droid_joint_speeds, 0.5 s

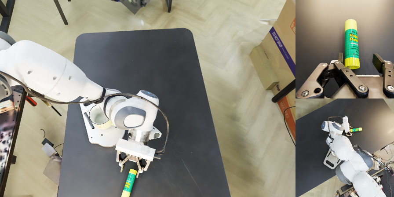R joints 8 71 -13 -71 -33 117 -47, 627 -170 27, -27 -66 -70, -94 35 3, 60. Camera 691 -291 907, 3 46 -89, 100 -7 0

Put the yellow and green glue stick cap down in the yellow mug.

[0.01, 0.00, -0.01, 0.00, 0.00, 0.01, 0.00, 0.91]
